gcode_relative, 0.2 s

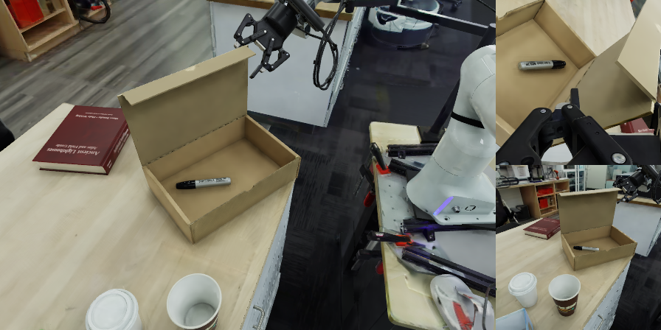R 537 -66 248, 52 69 -50, 78 -14 61, 60. Camera 404 617 640, 12 -68 -73, -98 -17 0

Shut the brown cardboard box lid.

G91 G1 X-13.0 Y12.0 Z-3.1 A-1.8 B-1.7 C3.5 S60.2
